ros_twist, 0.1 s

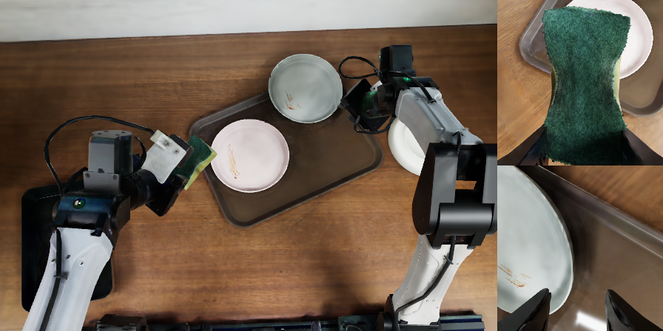R 484 -219 65, 35 29 -89, -62 -64 -45, 36. L 295 154 190, 47 -41 -78, -65 -76 1, 43. Camera 35 22 916, 35 -1 -94, -4 -100 -1

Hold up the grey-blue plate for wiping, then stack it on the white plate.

right_twist: {linear: {x: 0.003, y: 0.000, z: 0.003}, angular: {x: 0.00, y: 0.00, z: 0.00}}
right_gripper: {position: 0.035}
left_twist: {linear: {x: 0.000, y: 0.000, z: 0.000}, angular: {x: 0.00, y: 0.00, z: 0.00}}
left_gripper: {position: 0.028}
